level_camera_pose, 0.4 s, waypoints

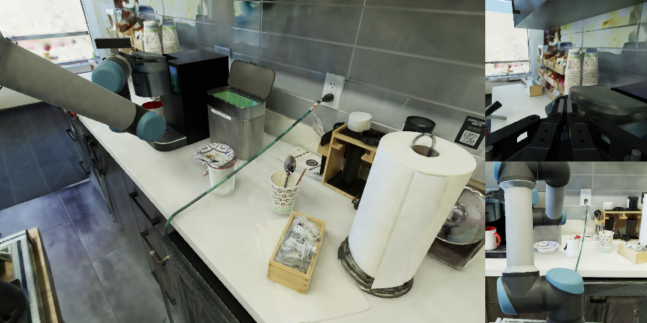R -397 204 960, -19 3 98, 98 0 19, 1. Camera 555, 0 55 84, 100 -1 0
R401551490481503598598500519001

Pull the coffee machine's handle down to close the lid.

R400553490481503598598501519000
